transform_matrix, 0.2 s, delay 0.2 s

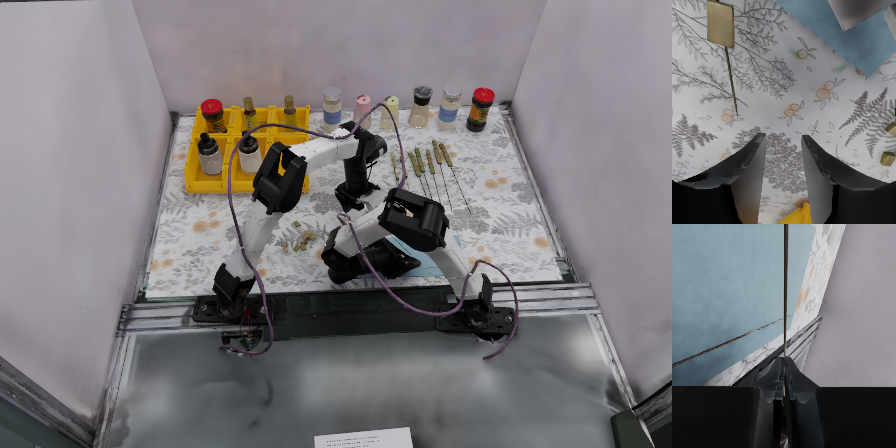R 139 -155 46, 53 -73 -43, 26 -34 90, 1. L 298 14 62, -23 -12 -97, -67 74 6, 28. Camera -593 17 1155, 61 3 -79, 4 -100 0
right matrix: 0.806 0.265 0.529 0.139 0.592 -0.339 -0.731 -0.155 -0.014 0.903 -0.430 0.046; gripper: 0.001
left matrix: -0.707 -0.670 -0.226 0.298 -0.663 0.739 -0.120 0.014 0.248 0.065 -0.967 0.062; gripper: 0.028

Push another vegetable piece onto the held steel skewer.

right matrix: 0.806 0.265 0.529 0.139 0.592 -0.340 -0.731 -0.154 -0.014 0.902 -0.431 0.046; gripper: 0.000
left matrix: -0.643 -0.747 -0.171 0.282 -0.722 0.665 -0.191 0.133 0.256 0.000 -0.967 0.056; gripper: 0.029
